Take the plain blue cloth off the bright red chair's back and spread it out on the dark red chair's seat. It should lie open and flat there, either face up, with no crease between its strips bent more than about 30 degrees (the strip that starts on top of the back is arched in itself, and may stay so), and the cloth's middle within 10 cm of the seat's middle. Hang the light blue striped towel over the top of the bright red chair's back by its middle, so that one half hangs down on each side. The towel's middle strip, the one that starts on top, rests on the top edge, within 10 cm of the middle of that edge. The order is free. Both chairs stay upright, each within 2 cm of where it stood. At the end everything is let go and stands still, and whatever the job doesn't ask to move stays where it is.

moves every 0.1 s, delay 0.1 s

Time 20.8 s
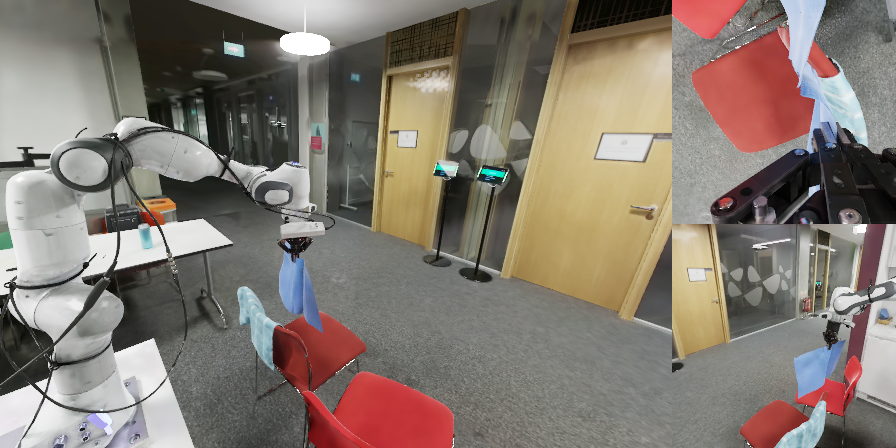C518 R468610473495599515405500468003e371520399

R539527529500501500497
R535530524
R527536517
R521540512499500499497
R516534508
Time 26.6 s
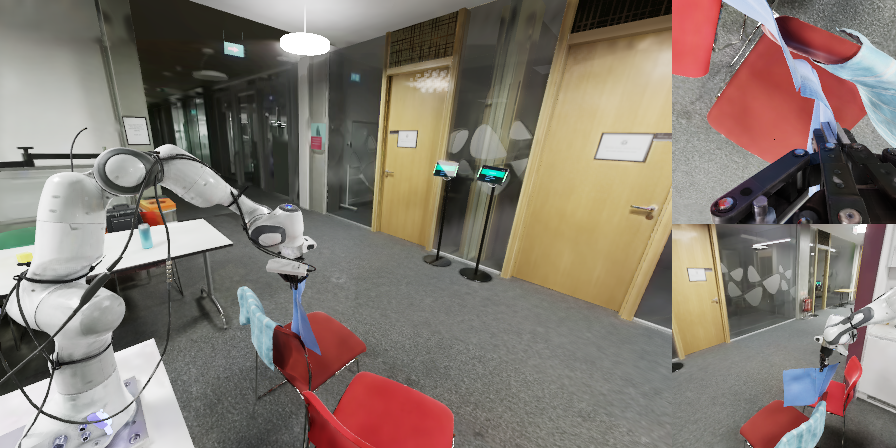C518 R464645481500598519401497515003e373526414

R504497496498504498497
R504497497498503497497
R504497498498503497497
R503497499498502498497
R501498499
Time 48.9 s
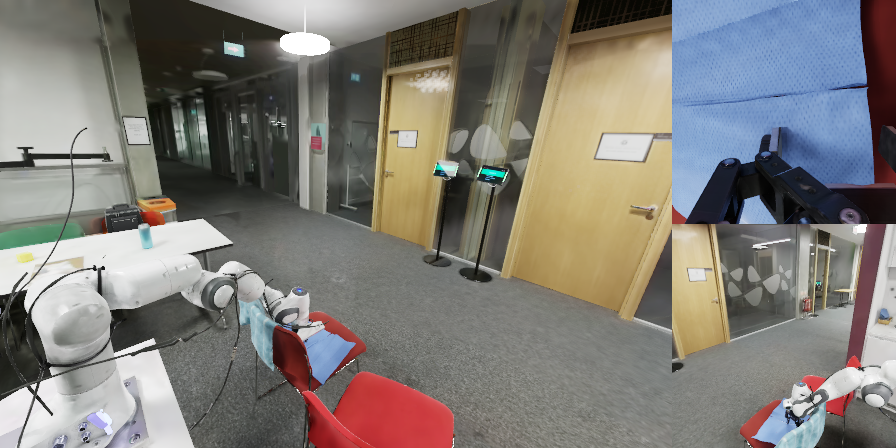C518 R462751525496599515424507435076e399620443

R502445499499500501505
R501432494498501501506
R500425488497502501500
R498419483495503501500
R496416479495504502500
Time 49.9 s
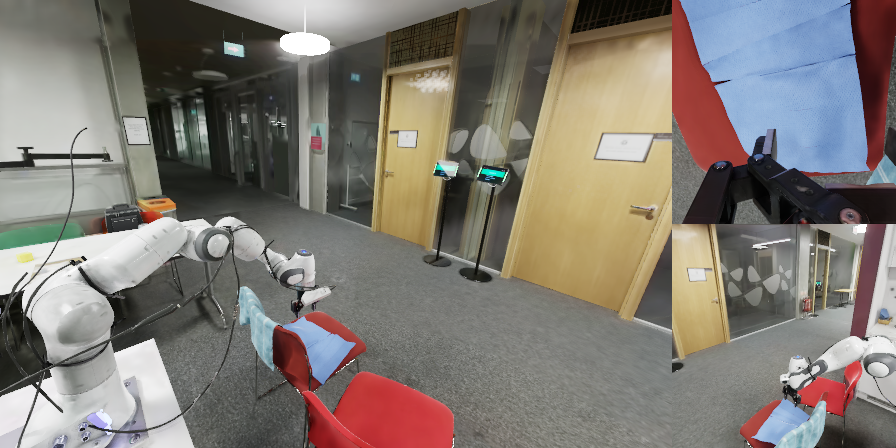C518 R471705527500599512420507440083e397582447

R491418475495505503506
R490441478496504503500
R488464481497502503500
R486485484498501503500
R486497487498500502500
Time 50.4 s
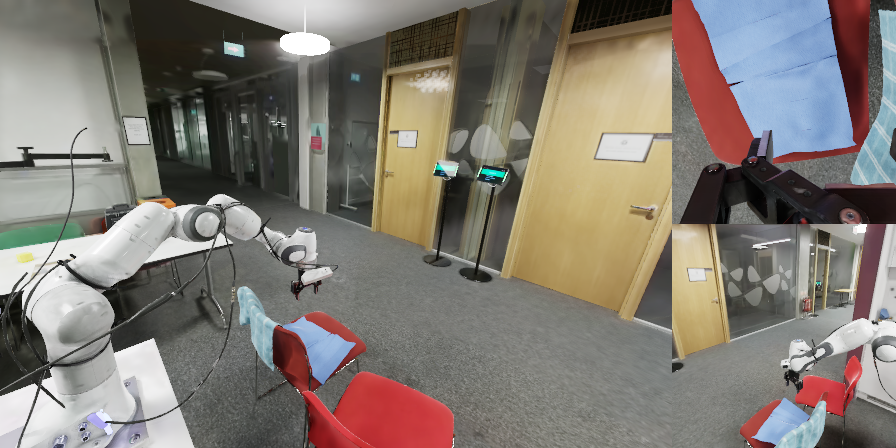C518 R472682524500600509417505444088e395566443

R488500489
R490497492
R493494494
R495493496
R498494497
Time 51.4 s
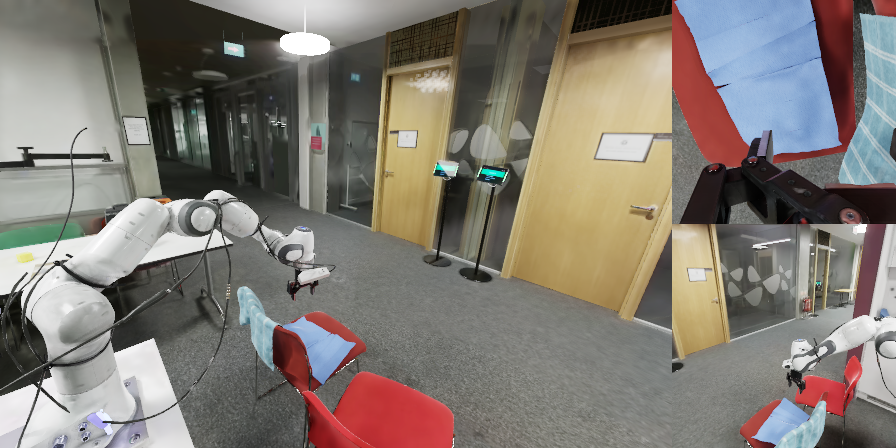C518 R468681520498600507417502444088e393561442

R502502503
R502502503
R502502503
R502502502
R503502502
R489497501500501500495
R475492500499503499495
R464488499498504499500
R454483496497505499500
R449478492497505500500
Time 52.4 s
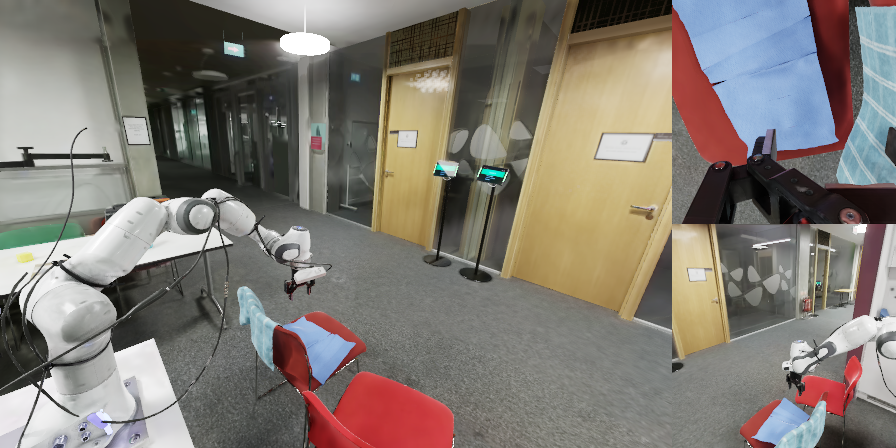C518 R463681522499600506416502445083e390560442

R450476489498506500500
R450476486498506500491
R450476484498506500491
R452478484498506500494
R451481484498505500500
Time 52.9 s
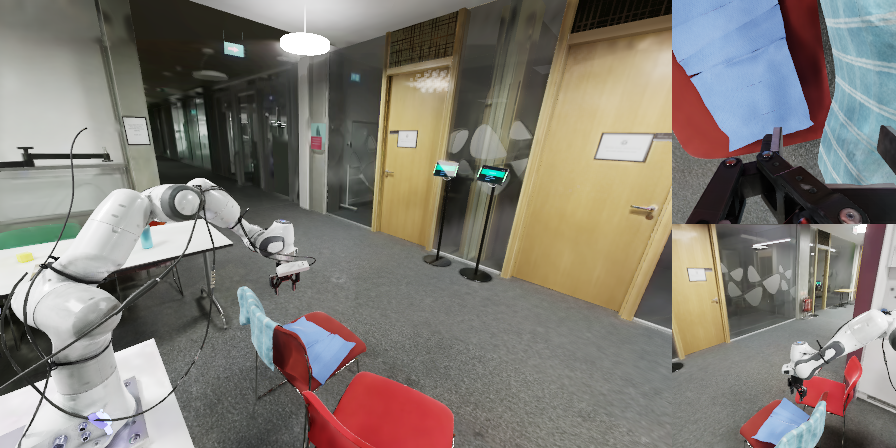C518 R446675522499600503414501450074e380550441

R450484484498505500500
R454487484499505500500
R454492483499504500500
R457496482500503499500
R461498482
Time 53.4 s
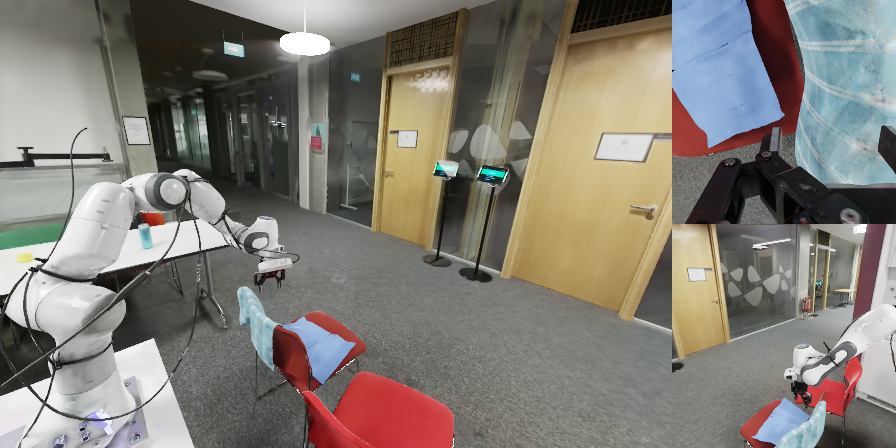C518 R429672519500600500412500453075e372543438

R472498485
R477497486
R481497488
R483497489
R483497490
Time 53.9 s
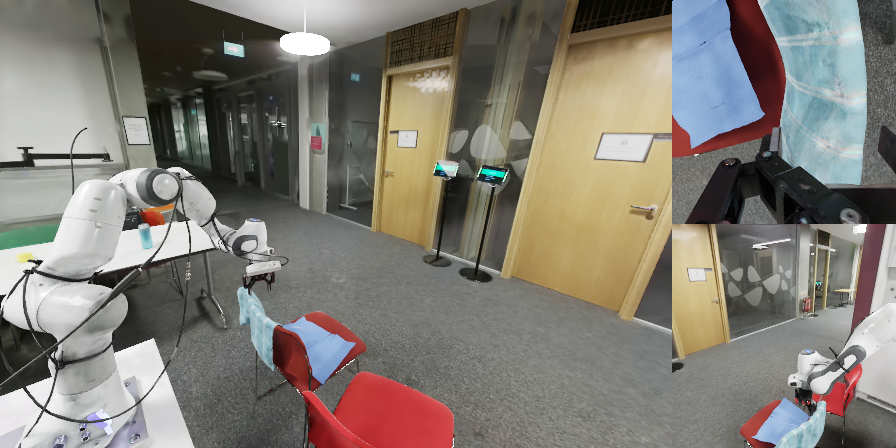C518 R420674516500600500411500453075e367539436

R485496492
R486496493
R488495493
R488495494
R488495494
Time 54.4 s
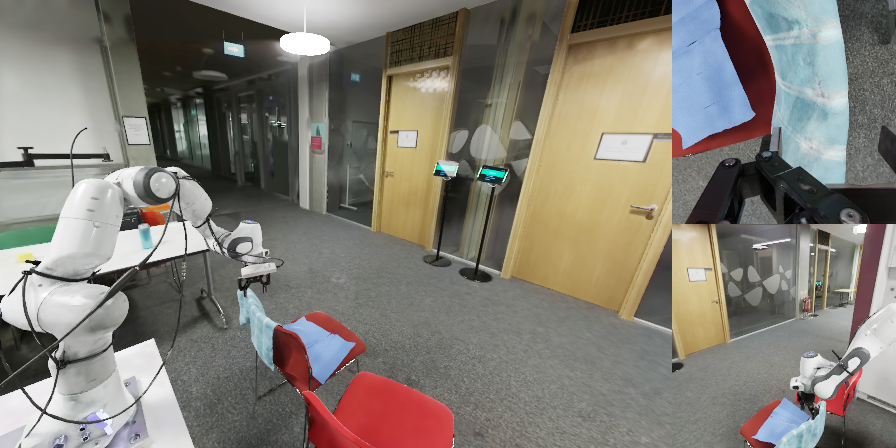C518 R415676514500600500411500454075e366538435

R491494495
R493494496
R495493496
R496493497
R497492497
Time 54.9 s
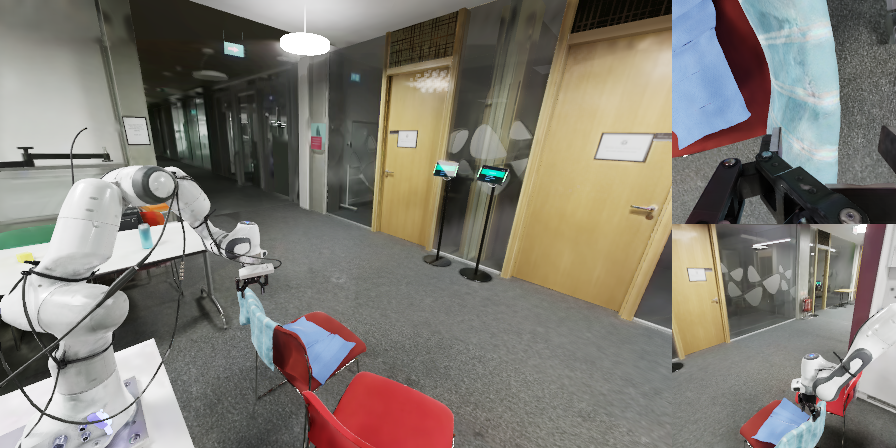C518 R413676514500600500411500454075e365538435

R497492498
R497493498
R497495498
R498498499
hold
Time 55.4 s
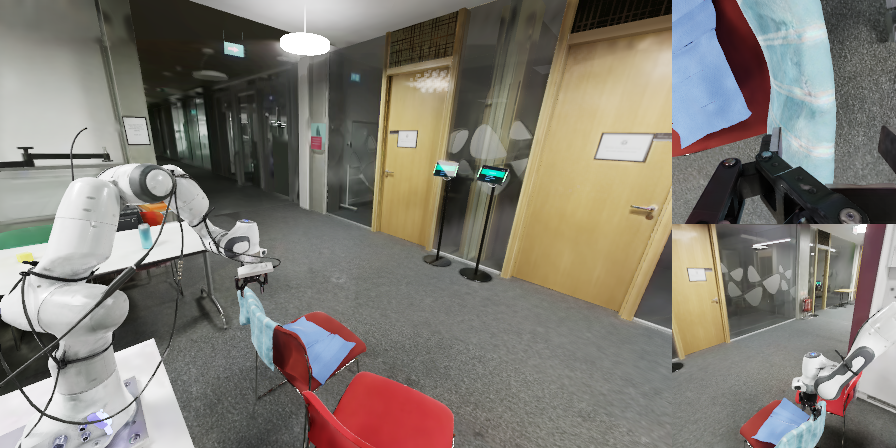C518 R413674513501600500411501455075e365536434

hold
R500502501
R501502501
R501501501
R501501501
R501501501
R501501501
R501501501
R501501501
R501513501
R501523500
R501529500
R501531500
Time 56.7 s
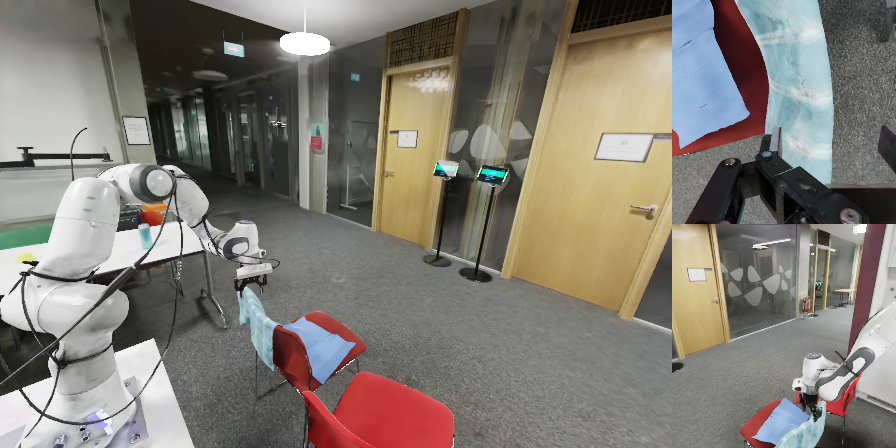C518 R412676513501600500411501454075e365537434

R501528501500501501500
R501523502
R501518503
R502512505
R502511505
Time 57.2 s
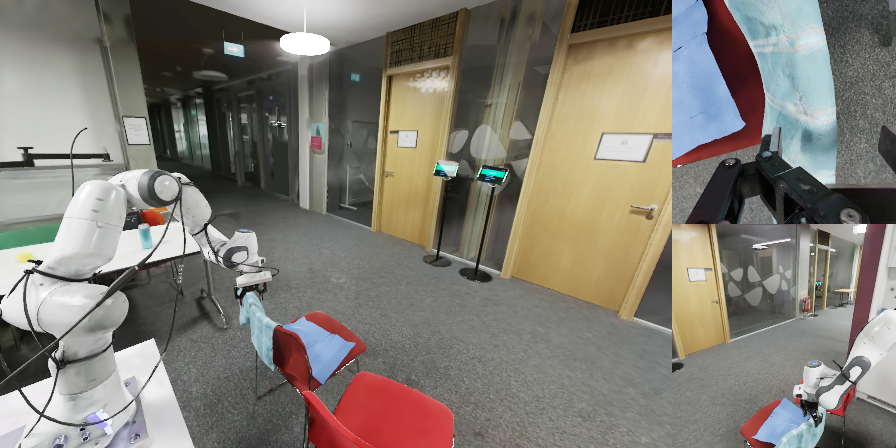C518 R412685511502600499411501455075e366541438

R502511506
R502512506
R502513506
R502511506
R502509505501500502460
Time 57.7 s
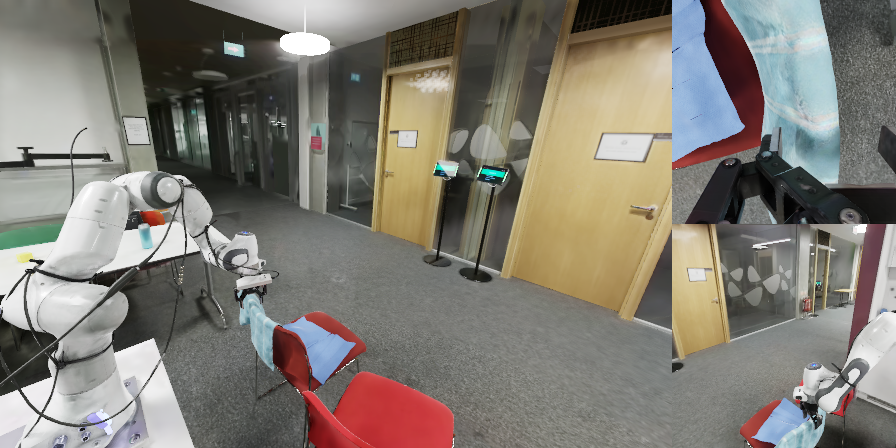C518 R412687511502600499411501455075e366542439

R502506505501500502460
R502504505501500502460
R502504505501500502460
R502504505501500502460
R499504503500499502460
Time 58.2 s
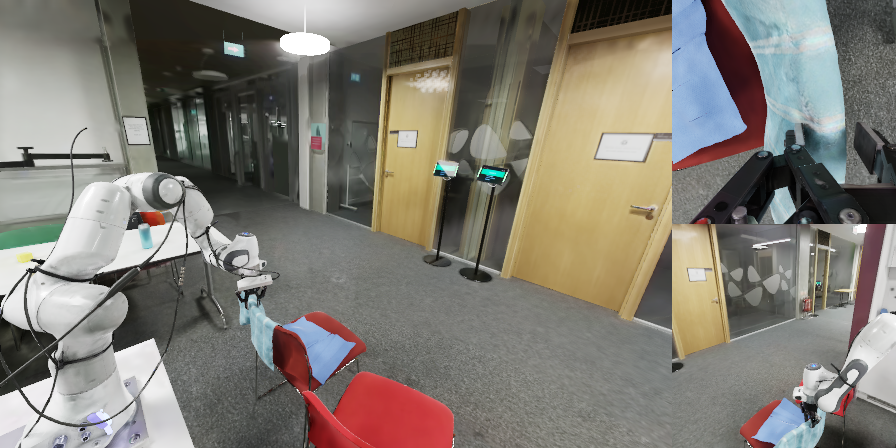C518 R413688512502600500410502456039e367543440

R496505502499498502465
R496505502499498501466
R496505502499498501466
R496505502
R496505502
R496505502
R496505502
R496505502
R496505502
R496505502
R496505502
R496505502
R496505502
R496505502
R496505502
R496505502
R496505502
R496505502
R496505502
R496505502
R492495501
R489486500
R484470497
R479455494
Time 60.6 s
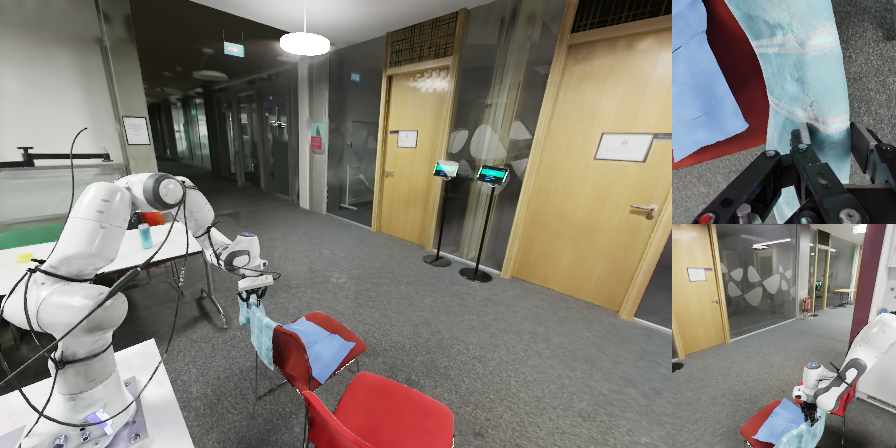C518 R413688512501600501410501456035e367542439

R476439490
R477429483
R483420479
R488416476497502500490
R493412477498502500490
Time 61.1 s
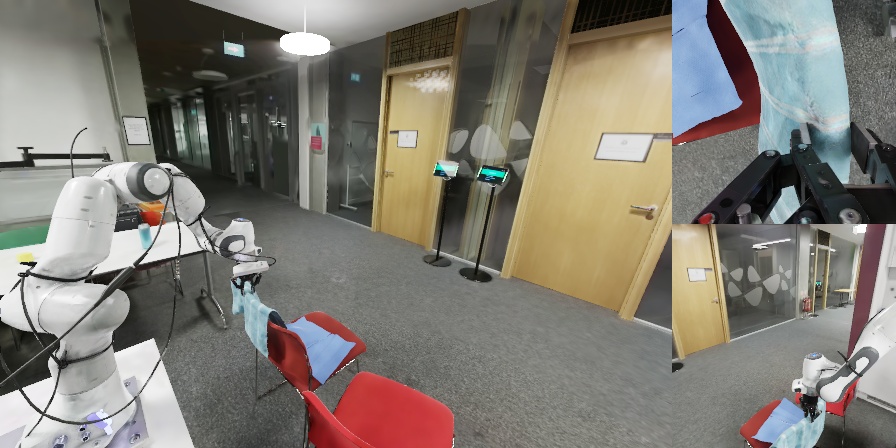C518 R407670515500600502412500453035e363534431

R496411479498502500490
R498412481498503499490
R499413483498503499490
R504414488498503499490
R509415492498503499490
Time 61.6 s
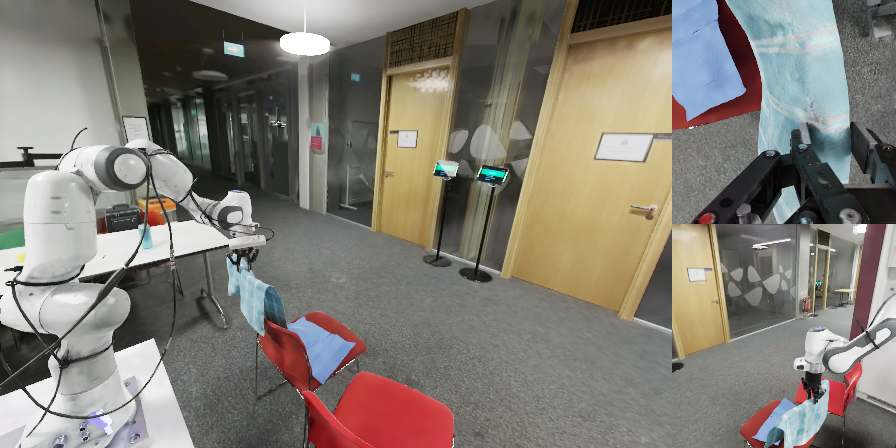C518 R406641513498600502412499453035e361524415

R517419491498503498490
R524422489498502498490
R530444476497501498490
R535464465497500498490
R538481456497499498490
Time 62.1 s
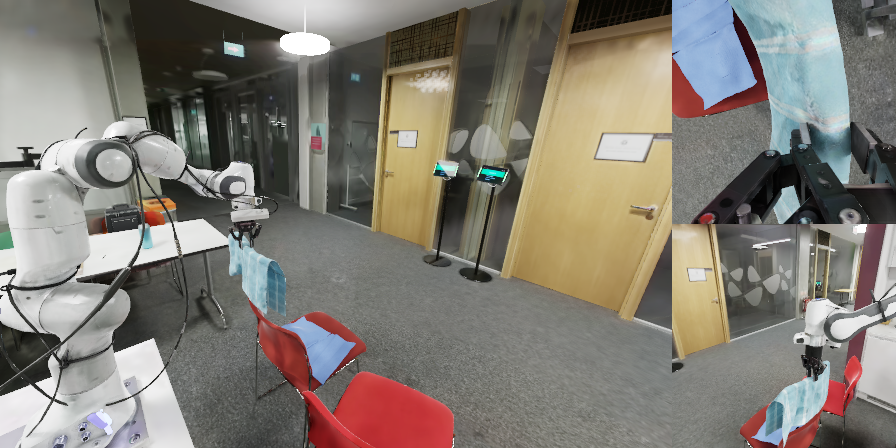C518 R411615512498600502412499453035e361520406

R529491462497499498490
R526494459498498499490
R524496456498497499490
R527495450499497499490
R522495457
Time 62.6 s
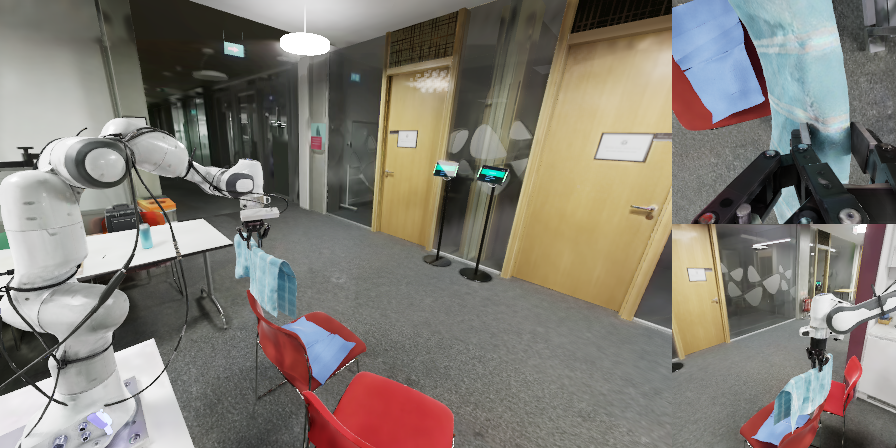C518 R423613502499600501413499451035e363519402

R522494456499497499490
R523494455500497499490
R527495452499496499490
R521496459
R522496458
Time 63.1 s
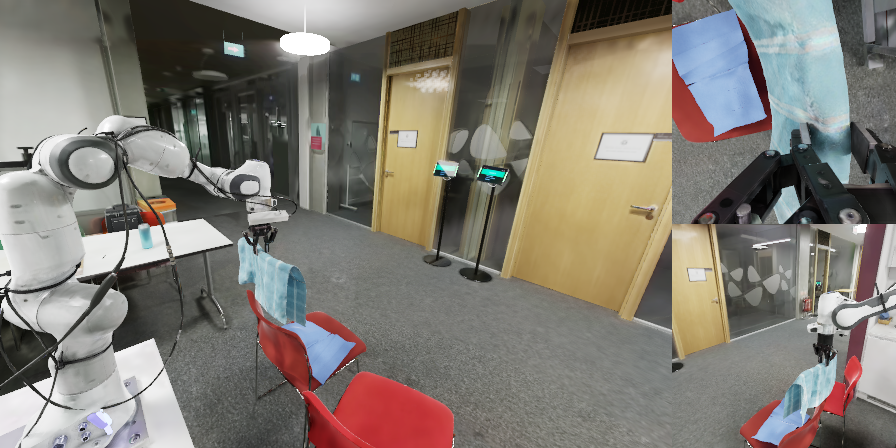C518 R432612490499600500415499448035e364518396

R522496457500497499490
R526496453500496499490
R520496460500497499490
R521496459
R522496459500497499490
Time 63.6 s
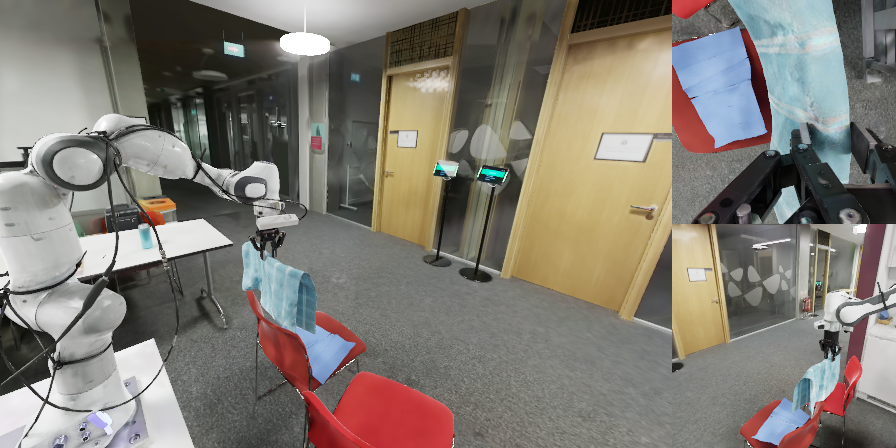C518 R442612479498600500416498445035e365517392

R526496455500496498490
R520496462500497499490
R521496460500497499490
R522497459500497499490
R525497455500497499490
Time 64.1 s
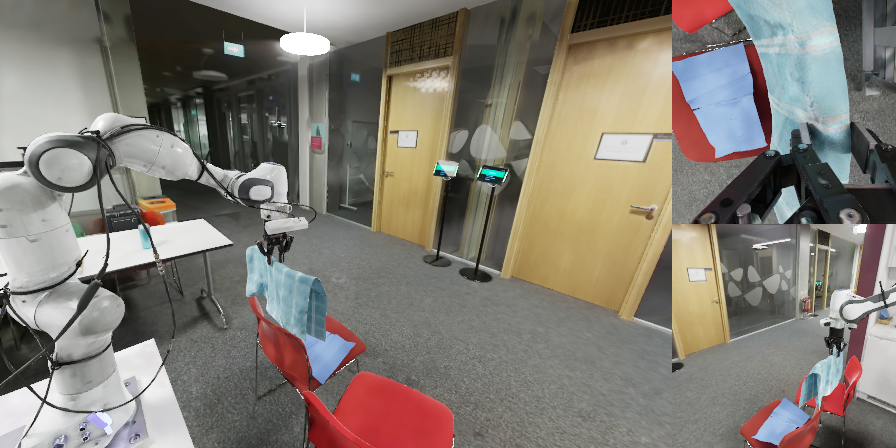C518 R451612468499600500418499443035e365517389

R519497462
R520497461500497499490
R521497461500497499490
R525497456500496499490
R520496464500497499490
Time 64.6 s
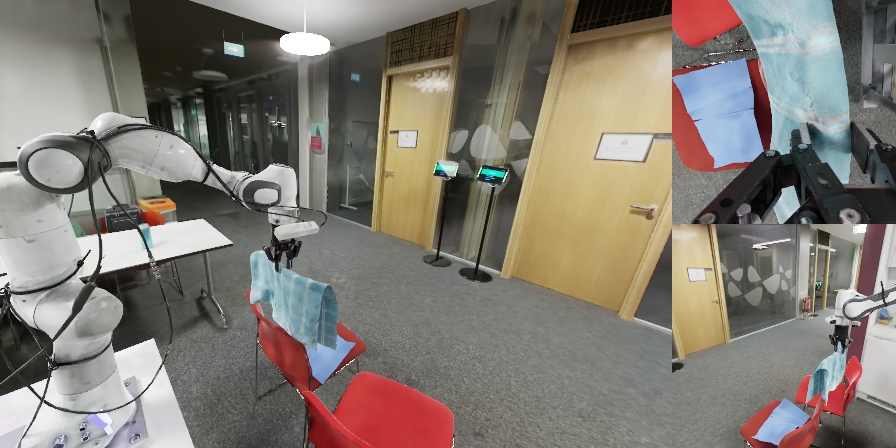C518 R460612457499600500420499440035e367517387

R522496463500497499490
R524496463500497499490
R529496459500497499490
R524496467
R526497466500498499490
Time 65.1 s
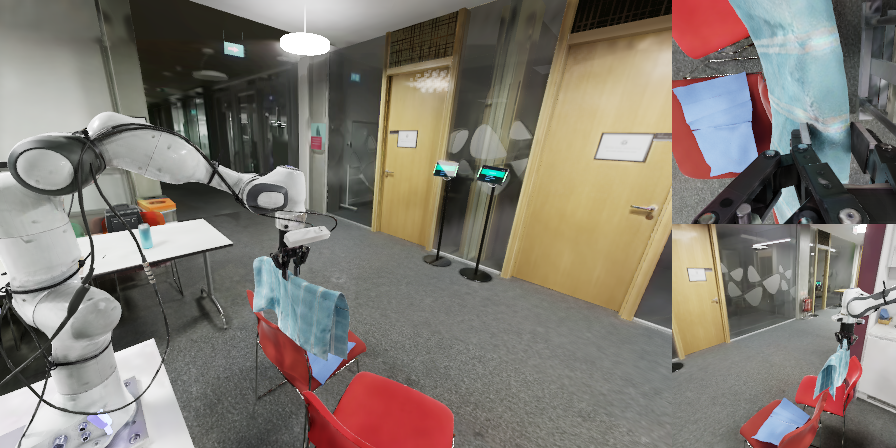C518 R468612444499600500423499437035e368517386

R527498467500498499490
R532498463500497499490
R526498470
R528498469500498499490
R529498468500498500490
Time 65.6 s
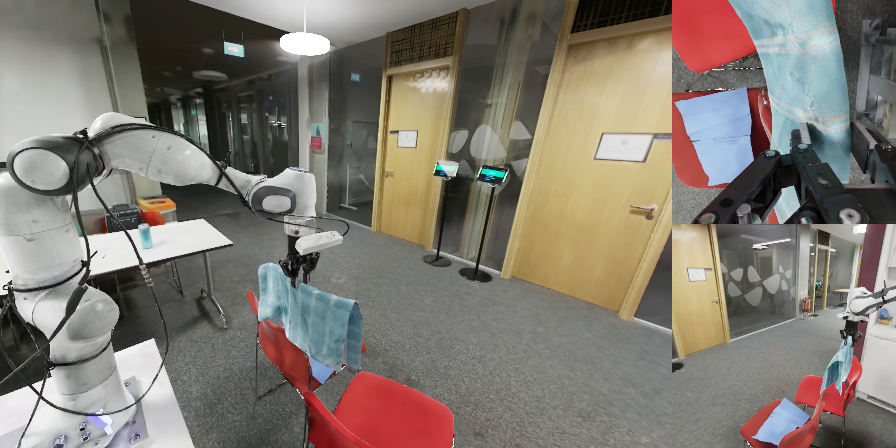C518 R477612432499600500425500434035e370518387

R533498464500498500490
R527498470
R527498468499498500490
R527497467
R530496462499497500490
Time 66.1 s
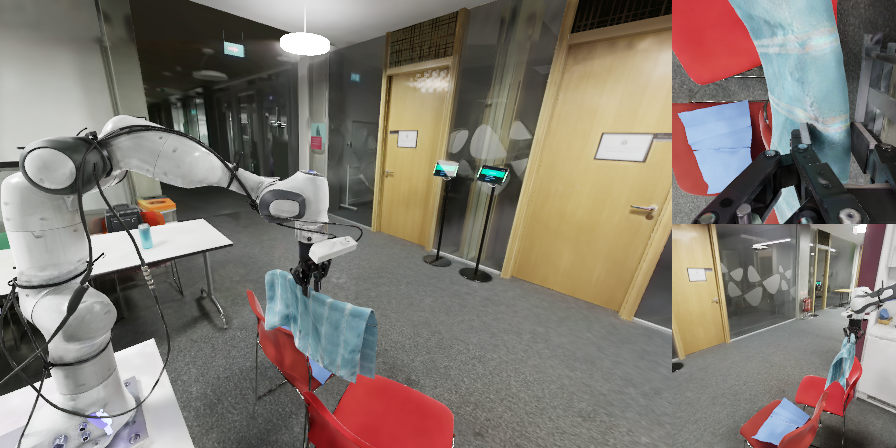C518 R487612422500600501427501432035e374519390

R524496468
R525496467
R525496466499498502490
R529496462499497502490
R523496468
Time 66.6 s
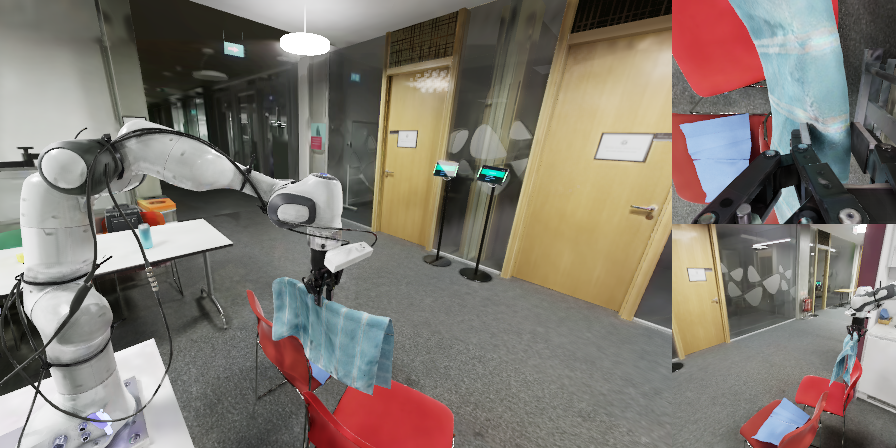C518 R496613411501600501430501429035e379521394

R524496467
R525495466498498501490
R529494462499497501490
R523494469
R524495467
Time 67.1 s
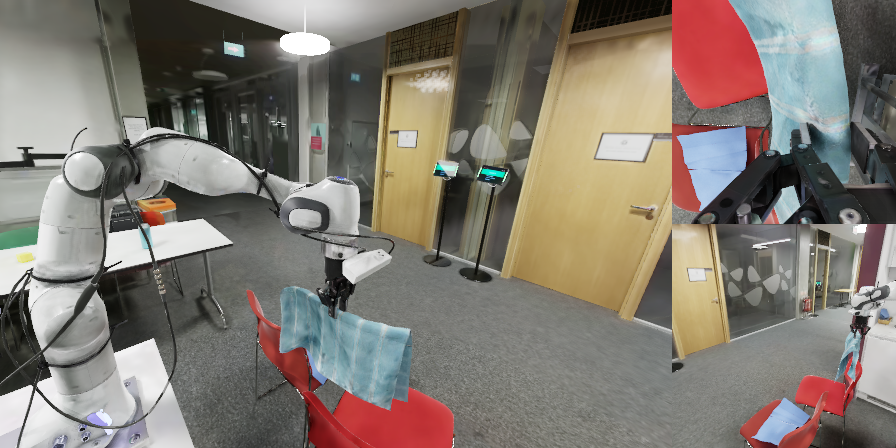C518 R506613400501600501432501427035e386525398

R523496469499498502490
R523495470
R521496472499498502490e524513496
R515495480e517509495
R509500487
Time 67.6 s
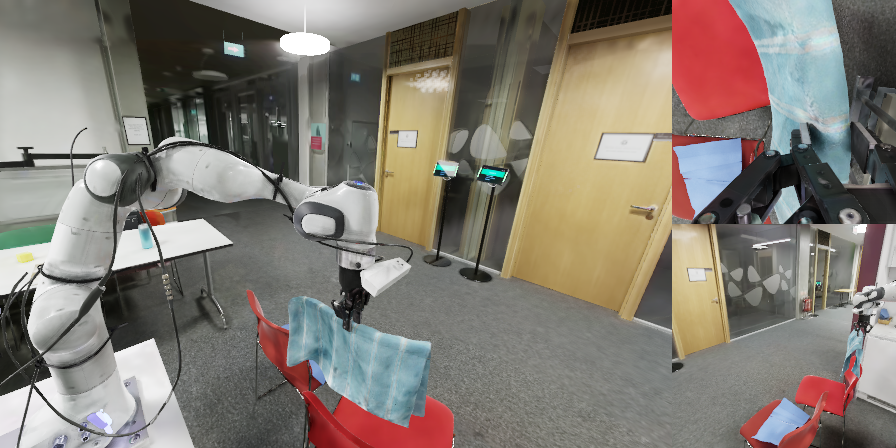C518 R514614389501600500434501425035e395530399

R504502492
R501505494
R500505495
R501504495
R502503494
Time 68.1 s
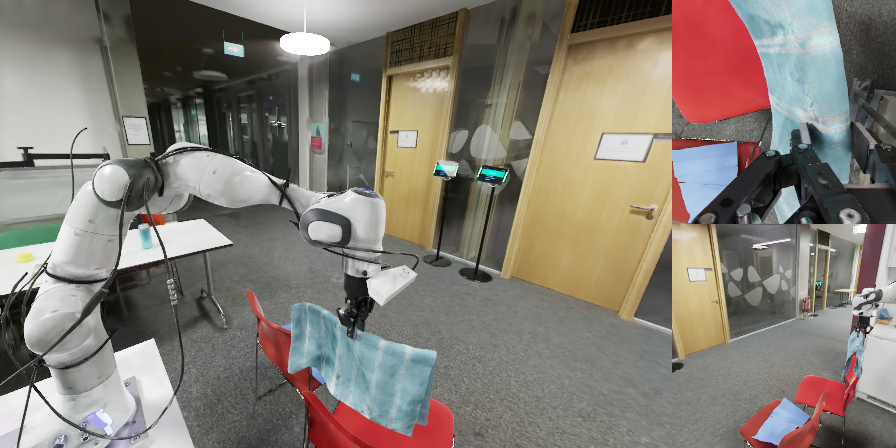C518 R516617387499600500435499424035e398532399

R502503494
R503503494
R503501495e500498492
R503498495e499497492
R503496495
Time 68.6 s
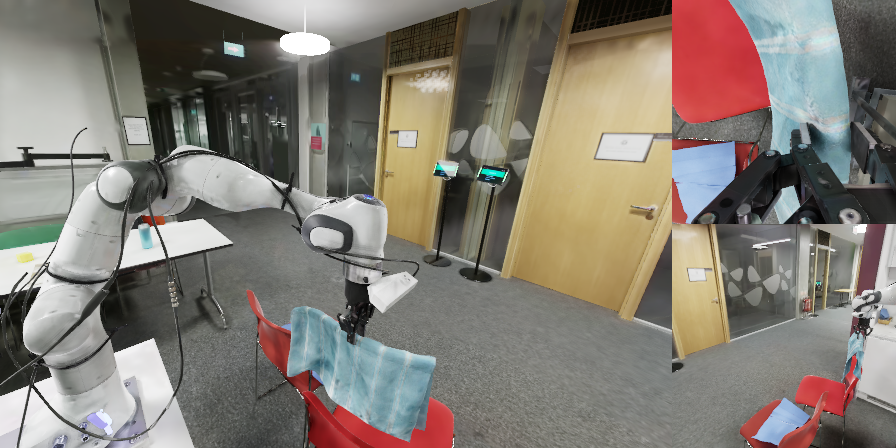C518 R516621387498600500435499424035e399533399

R501493493
R501491494
R501491494
R499492495
R498494497
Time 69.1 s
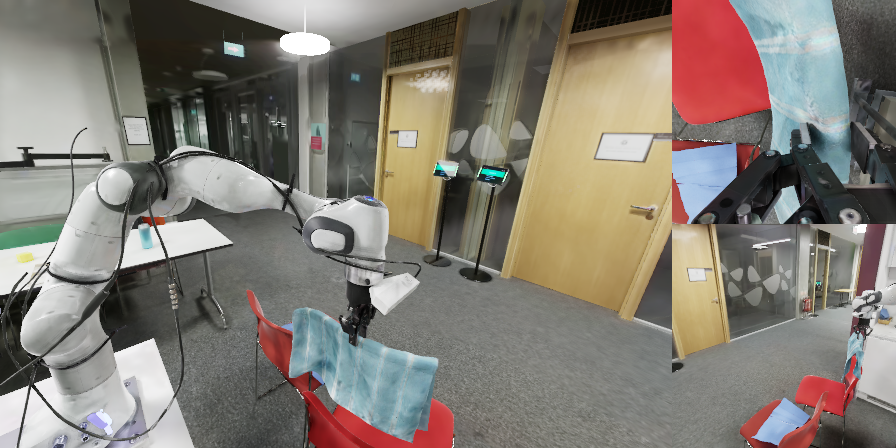C518 R517621386499600500435499424035e400534398

R497496499
R497498500
R497500501
R497502501
R497503501
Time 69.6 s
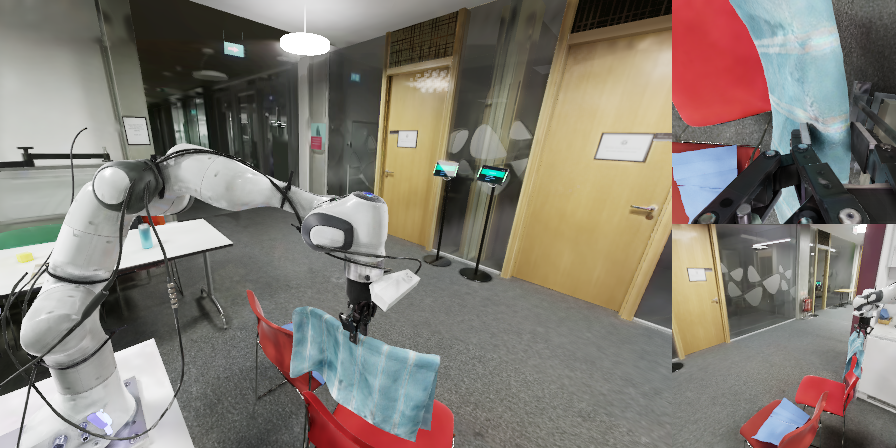C518 R517619385499600500435500424035e399533397

R497502500
hold
hold
hold
hold
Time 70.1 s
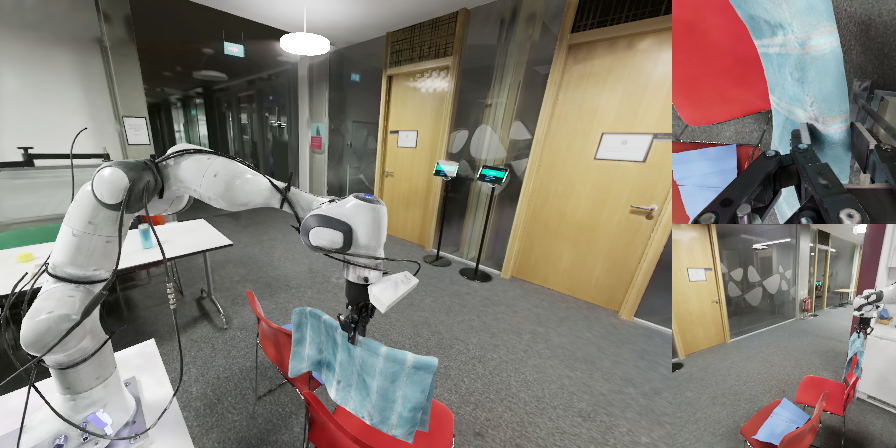C518 R517619385499600500434499425035e399533397

hold
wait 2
R497508492501499501490
R493516484502499502490
R488517476502499502490
R486515471502499502490
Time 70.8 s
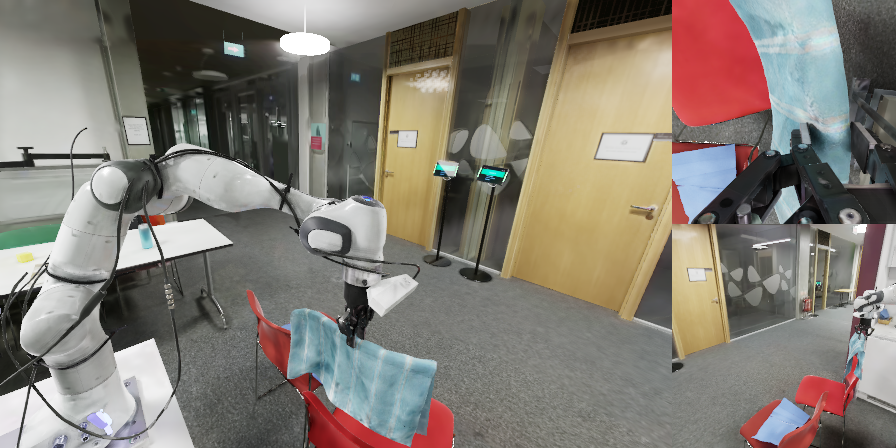C518 R515621383498600500434499425035e399532396

R484510470502498501490
R482506470502498500490e489489483
R484508475502497499490e489489483
R485511479502497499490
R490516488502497499490
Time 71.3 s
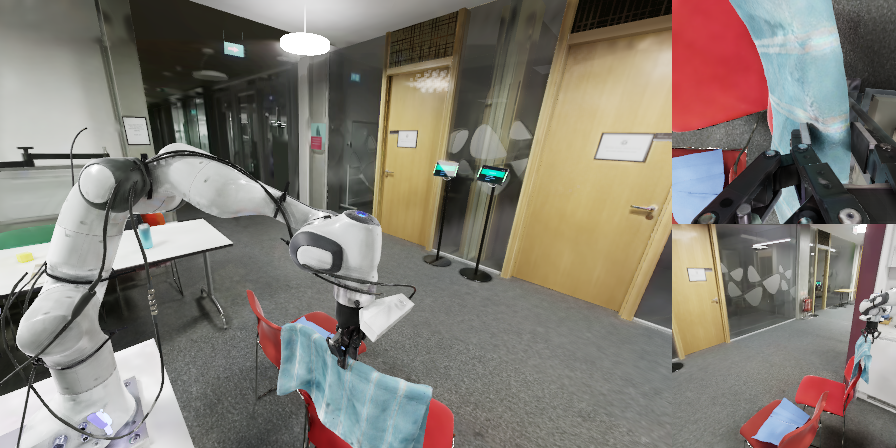C518 R510626373497600500433498426035e397531393

R494518493502497500490
R497518497502497500490
R500513497501497500490
R502511496
R503510495e505502492
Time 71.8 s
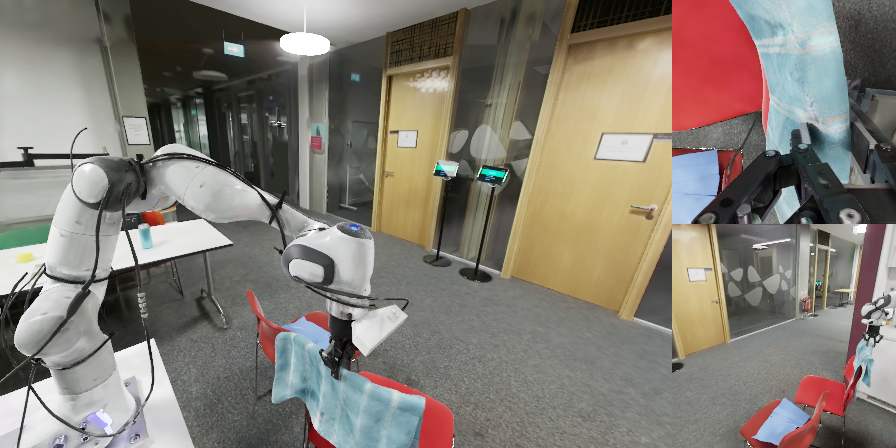C518 R507632372497600501433499426035e396529392

R504511495e506503492
R503512494
R502511493
R502510493
R502507493
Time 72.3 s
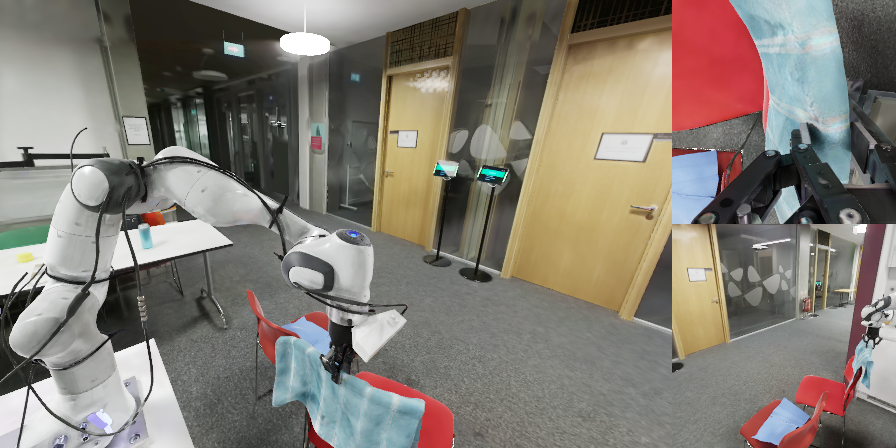C518 R507635373497600502434499425035e397530390

R503505493
R503504493
R503504493
R503504493
R503504493
R503503495
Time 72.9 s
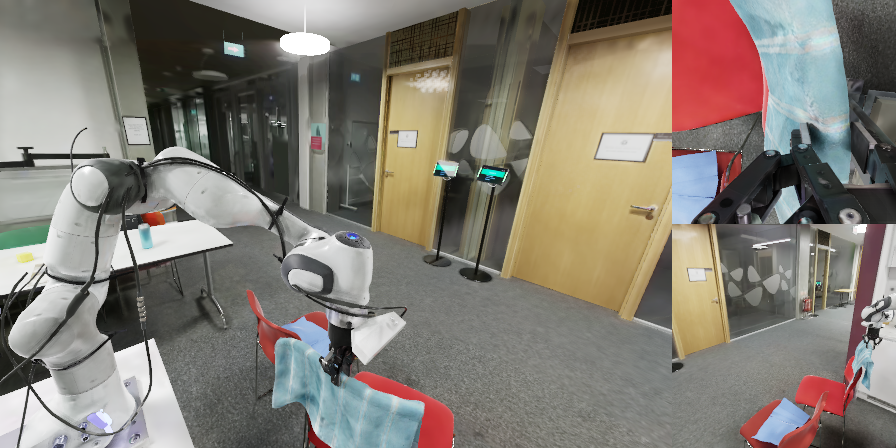C518 R507636372497600502434500425035e397530390

R504503498
R504501500
R504500502
R504499502
R503499501
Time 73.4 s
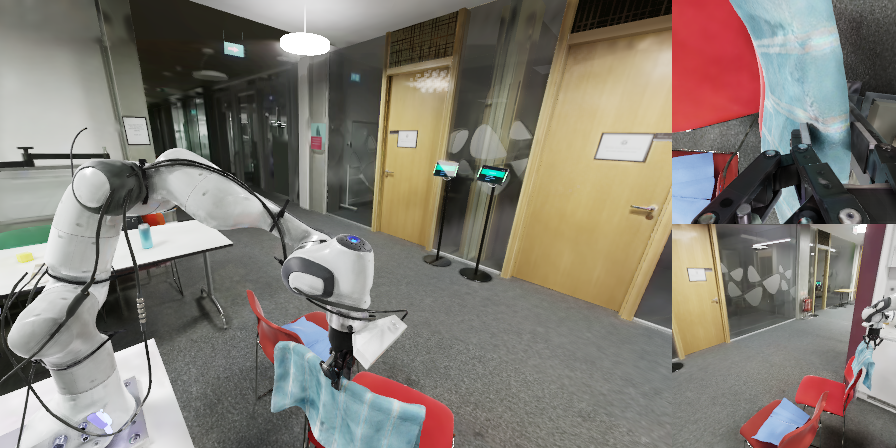C518 R508637371497600501435499424035e398530390

hold
hold
hold
R498499500
R498499500
